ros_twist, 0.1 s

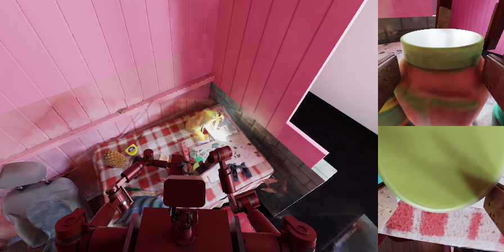R 428 -91 134, 16 12 -98, 60 -80 0, 69. L 460 -22 118, -7 -99 -9, -100 7 0, 66. Camera -80 -17 1224, 63 2 -78, 3 -100 0

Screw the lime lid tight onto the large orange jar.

right_twist: {linear: {x: 0.001, y: 0.008, z: -0.001}, angular: {x: 0.00, y: 0.01, z: -0.09}}
right_gripper: {position: 0.074}
left_twist: {linear: {x: 0.000, y: 0.000, z: 0.000}, angular: {x: 0.00, y: 0.00, z: 0.00}}
left_gripper: {position: 0.067}
